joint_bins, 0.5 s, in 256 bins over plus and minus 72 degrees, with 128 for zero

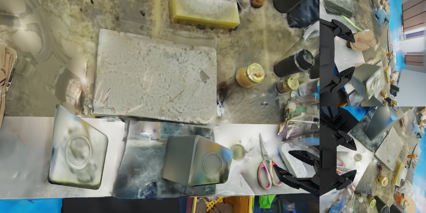R joints 28 -18 -44 -136 22 51 87, 274 -431 175, 51 31 -80, 50 -87 -2, 78. L joints 33 7 61 -140 2 44 -76, 266 447 241, 76 -30 -58, -37 -93 -1, 92. Camera 321 201 894, 18 -29 -94, -7 -96 29

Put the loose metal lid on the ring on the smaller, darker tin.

126 126 143 173 115 70 110 213 128 128 128 128 128 128 128 255
